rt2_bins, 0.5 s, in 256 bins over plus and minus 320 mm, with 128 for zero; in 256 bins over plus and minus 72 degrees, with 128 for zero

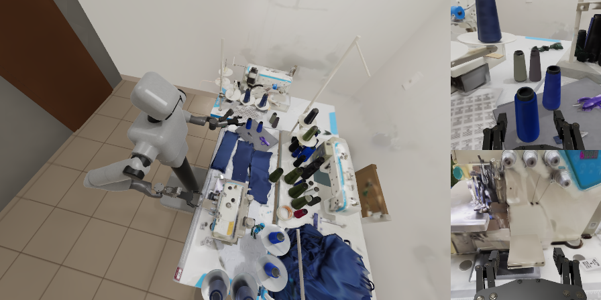R 220 -228 105, 98 -1 -21, -1 -100 0, 71. L 382 461 140, 86 49 -14, 49 -87 1, 62. Camera 434 -430 1129, -11 50 -86, 98 22 0

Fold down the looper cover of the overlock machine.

1 128 128 128 128 128 128 0 128 128 128 128 128 128 36
